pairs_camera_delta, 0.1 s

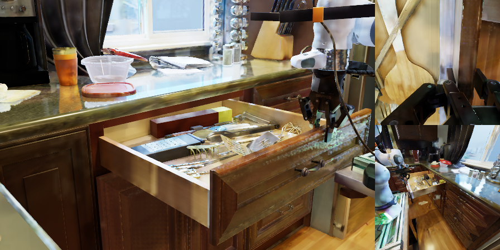R 336 27 918, 0 96 29, 66 22 -72, 29. Camera 245, 0 -95 -30

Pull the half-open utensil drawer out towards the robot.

position x=-2 y=-25 z=-8 rotation rx=+0.5 ry=-0.8 rz=-0.5 grip=+41
